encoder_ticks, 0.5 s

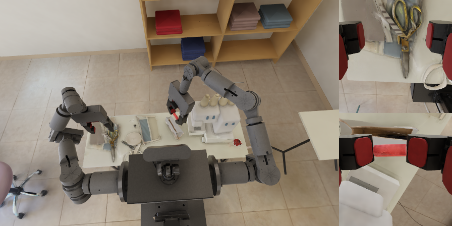R joints 22 99 142 40 -37 79 -82, 423 -59 202, 0 15 -99, 88 48 7, 23. L joints -149 -61 125 -111 -73 134 -65, 382 437 151, 0 0 -100, 0 -100 0, 106. Camera -104 -7 1280, 46 -2 -89, -7 -100 -2
2296,3178,3664,2498,1622,2944,1114,23,352,1352,3472,783,1219,3568,1309,106

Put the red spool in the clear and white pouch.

2283,3191,3659,2459,1628,2952,1138,14,351,1348,3475,786,1221,3567,1307,106
